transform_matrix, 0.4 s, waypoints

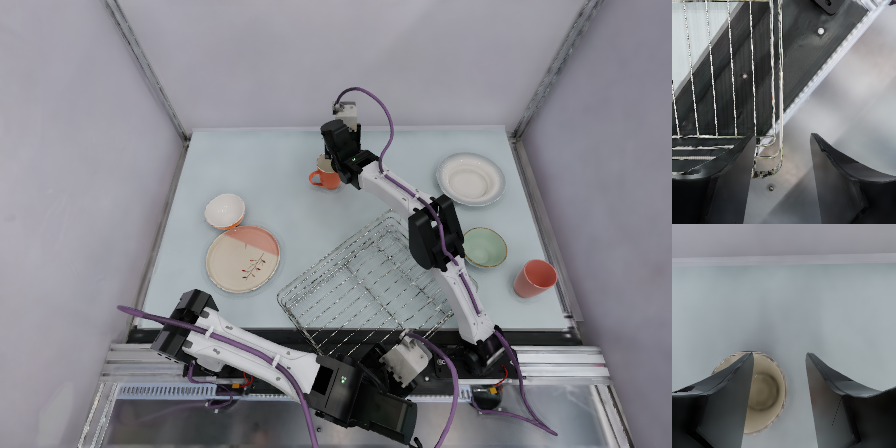R 574 19 159, 92 1 -39, 0 -100 -2, 44. L -66 -58 168, 40 -47 -79, -77 -64 -1, 46. Camera -176 11 955, 52 2 -86, 1 -100 -2
right matrix: 0.386 0.003 0.922 0.574 -0.022 -1.000 0.013 0.019 0.922 -0.025 -0.386 0.159; gripper: 0.044
left matrix: 0.501 -0.766 0.402 -0.066 -0.606 -0.643 -0.468 -0.058 0.617 -0.009 -0.787 0.168; gripper: 0.046

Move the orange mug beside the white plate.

right matrix: 0.398 0.012 0.917 0.570 -0.013 -1.000 0.018 0.016 0.917 -0.019 -0.398 0.097
left matrix: 0.501 -0.766 0.402 -0.066 -0.607 -0.643 -0.468 -0.058 0.617 -0.010 -0.787 0.168
